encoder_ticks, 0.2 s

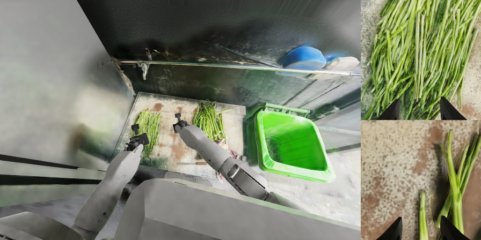R joints -22 -3 63 61 -56 -42 -35, 489 164 53, 32 16 -93, 44 -90 0, 37. L joints -35 21 3 -112 55 35 -42, 324 385 151, 46 26 -85, 49 -87 0, 39. Torso joints -108. Base. Head 13 66. Camera 140 75 943, 42 10 -90, 22 -97 0
1795,2018,2760,2746,1410,1569,1654,37,1650,2286,2084,768,2673,2441,1570,39,-108,0,0,2048,2196,2802

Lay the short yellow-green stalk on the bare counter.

1783,2025,2772,2713,1423,1590,1682,37,1650,2283,2087,768,2672,2445,1570,40,-108,0,0,2048,2196,2803
